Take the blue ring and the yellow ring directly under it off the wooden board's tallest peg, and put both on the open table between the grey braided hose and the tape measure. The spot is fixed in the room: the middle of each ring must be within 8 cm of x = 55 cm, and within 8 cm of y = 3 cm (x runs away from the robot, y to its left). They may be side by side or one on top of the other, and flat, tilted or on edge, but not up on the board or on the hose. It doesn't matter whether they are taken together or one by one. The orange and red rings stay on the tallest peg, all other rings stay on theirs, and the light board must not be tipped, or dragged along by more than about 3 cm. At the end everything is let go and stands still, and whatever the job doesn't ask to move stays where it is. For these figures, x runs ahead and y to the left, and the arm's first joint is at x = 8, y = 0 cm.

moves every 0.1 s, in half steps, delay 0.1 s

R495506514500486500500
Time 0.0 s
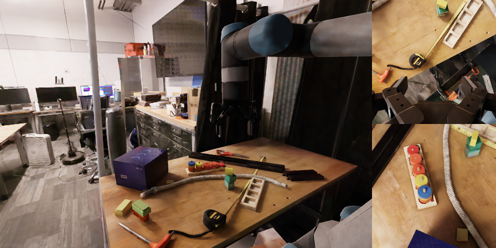C514 R537545383503600497600497501085

R489512526500474500500
R476526559500448502495
R464538587500428502495
R449554622500412502492
R436566650500402502490
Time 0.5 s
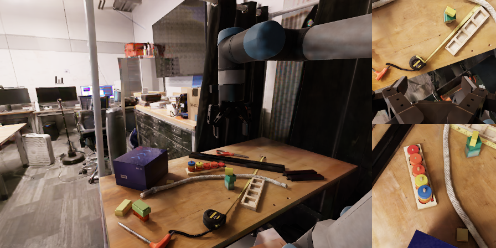C514 R534548390502600498597498523081

R429576669500396502492
R423582681500394502493
R422586687500392502492
R420588689500392502494
R420588691500392502492
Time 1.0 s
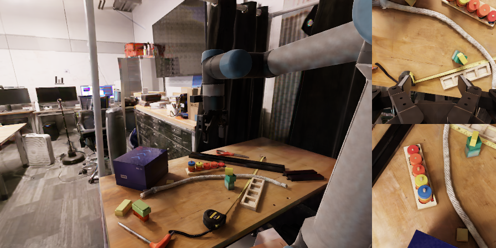C514 R524558414502600499575499566074

R420588691500392502493
R420594687498390502492
R420600685498390502493
R429608663498390502493
R438614644500392502493
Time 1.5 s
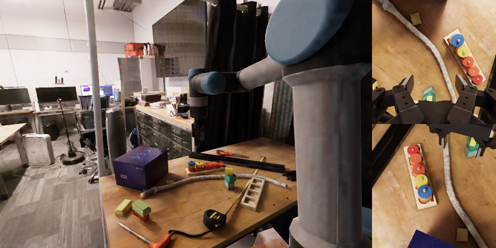C514 R512571443501600500527500596065

R454612606500404502494
R465608577500418502495
R478590547500444500500
R487572527498464500500
R491550514498480500500
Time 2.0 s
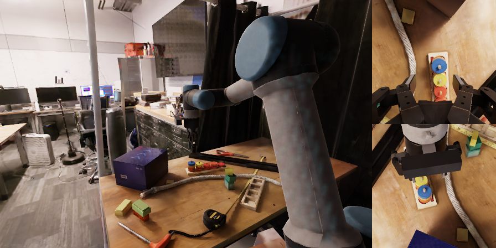C514 R506586458500600500481500598058

R496532506498490500500
R498520500
R498514498
R500512496
R500510496
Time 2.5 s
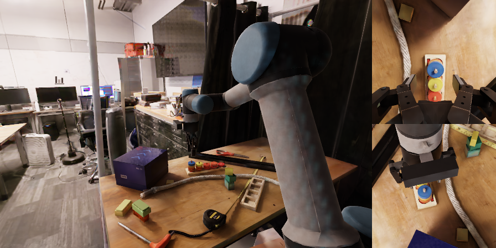C514 R505590460500600500475500597058

R500508496
R500504498
hold
hold
hold
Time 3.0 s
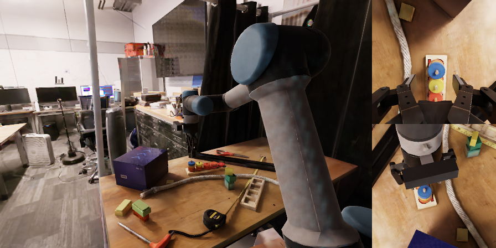C514 R505592460500600500474500597058

hold
R500510502
R498520504
R498540506
R498558508
R498566506
R500568504
R500558502
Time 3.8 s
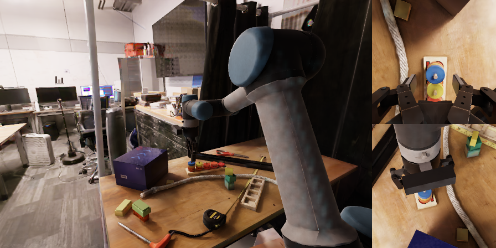C514 R504599460500600500474500597058

R500546502
R500532502
R500522502
R500514500
R500510500
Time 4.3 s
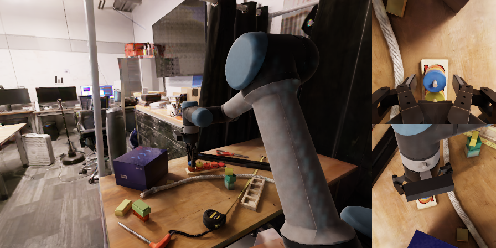C514 R504604461500600500474500597058

R500506500500500500464
R500502500500500500464
R500500500500500500464
hold
R500500500500500500476
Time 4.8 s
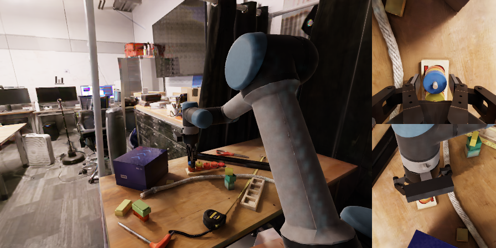C514 R504605461500600500474500597033

R500500500500500500489
R500500500500500500489
R500492500500500500489
R500482500
R500464500
R500444502
R500430502
R500424504
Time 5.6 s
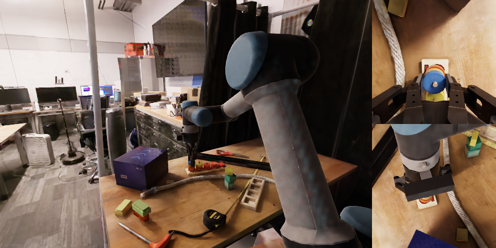C514 R505603460500600499474501597033

R500430504
R500440504
R500454504
R500468502
R500476502
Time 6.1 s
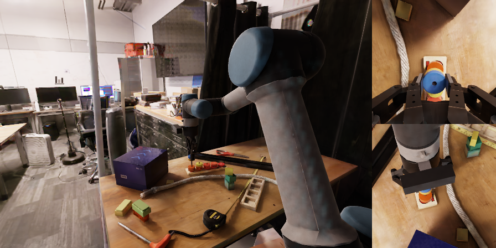C514 R505595460501600499474502597033

R500482502
R500484504
R500484504
R500486504
R500488502
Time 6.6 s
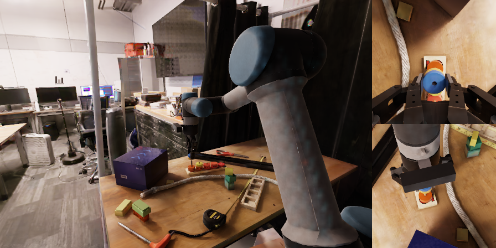C514 R504593460500600499474501597033

R500494502
hold
hold
hold
hold
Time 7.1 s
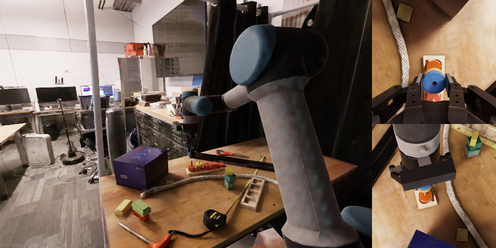C514 R504592461500600500474500597033

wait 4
R501500484
R501496470
R505492434
R506484402
R508484362
R509486330
R510494308
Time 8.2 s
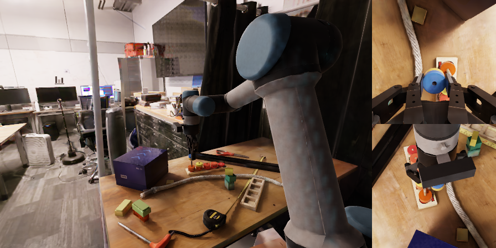C514 R505591450500600499475501597033

R510502296
R511518290
R513532290
R511558320
R510582350
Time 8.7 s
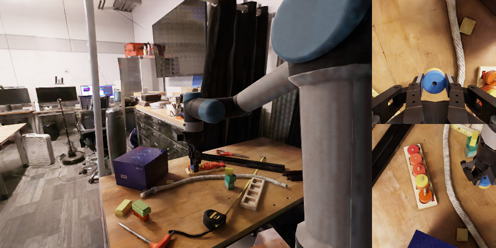C514 R507593418500600499475501597033

R506594394
R505600430
R502590458
R501578476
R501562486
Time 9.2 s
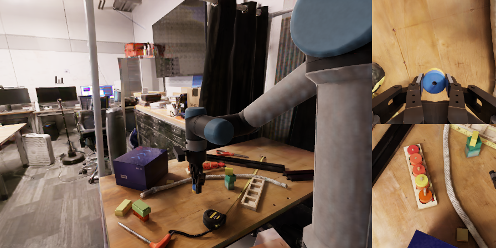C514 R508605406500600500475500597033

R500548490
R500536494
R500526494
R500518494
R500512494
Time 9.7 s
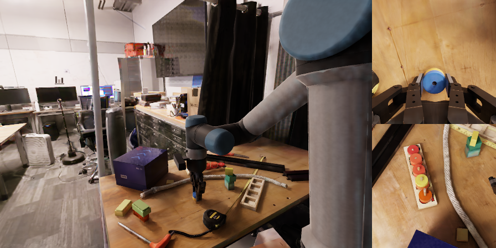C514 R508612405500600500475500597033

R500508496
R500508496
R500506496
R498504496
hold
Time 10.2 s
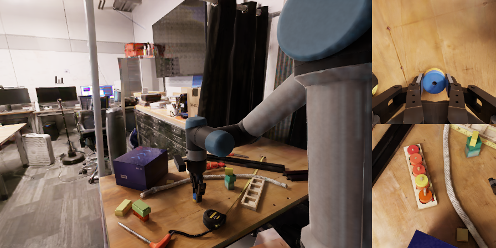C514 R508613404500600500475500597033

hold
hold
hold
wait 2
R502498502502500500525
R502498502502500500525
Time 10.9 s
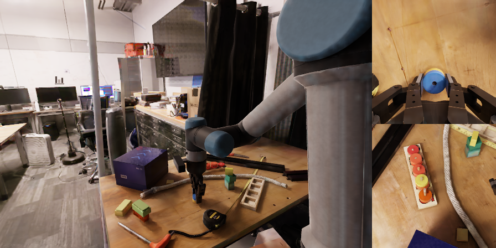C514 R508613404500600500474501597033

R502492502502500500525
R500486502500500500525
R500466502500500500519
R500448502
R500424502
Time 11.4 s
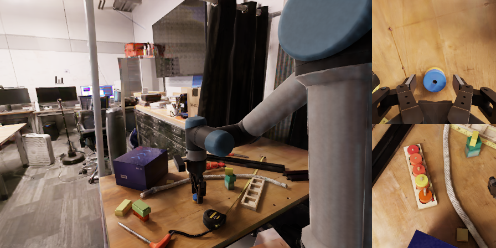C514 R508612404500600500474501597058

R500404502
R500400502
R500402502
R500420502
R500434502
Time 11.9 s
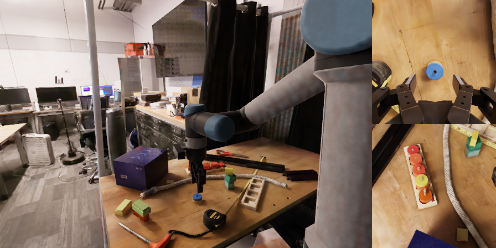C514 R508598404501600499474501597058

R500456502
R500470502
R500482502
R498488504
R498490504
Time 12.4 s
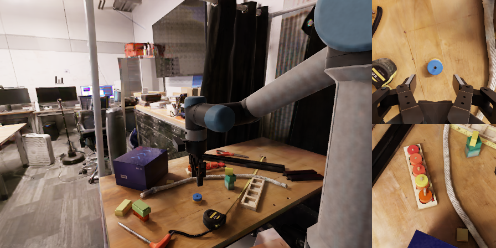C514 R508594404501600499474501597058

R498492504
R500494502
R500496502
hold
hold
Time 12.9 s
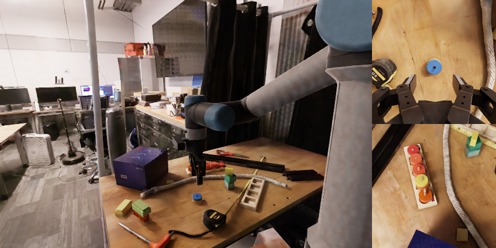C514 R508593404500600500474500597058

hold
hold
hold
hold
hold
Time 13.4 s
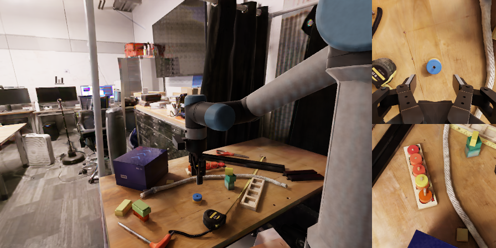C514 R508593404500600500474500597058

hold
hold
hold
hold
hold
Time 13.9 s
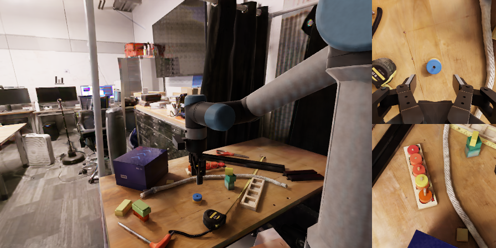C514 R508593404500600500474500597058

hold
hold
hold
hold
hold
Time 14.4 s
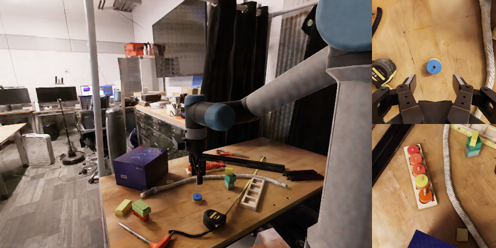C514 R508593404500600500474500597058

done
